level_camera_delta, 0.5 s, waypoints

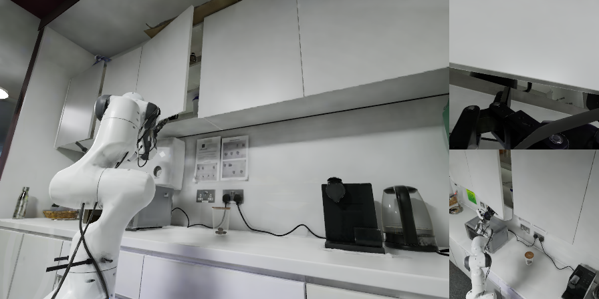R -392 -526 1289, 48 -80 36, 58 -2 -81, 88. Camera 130, -1 -26 97, 100 -3 0

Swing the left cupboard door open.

R426506433500483502500
